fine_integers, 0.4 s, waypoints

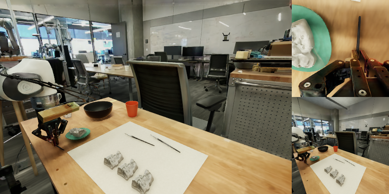R 366 179 18, -1 0 -100, -98 -17 1, 6. Camera 240 -468 387, 70 64 -31, 67 -74 -2
36575,17940,1844,24052,-20200,-125,583

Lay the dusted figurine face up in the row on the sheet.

36660,17802,3144,24116,-20085,12,2194
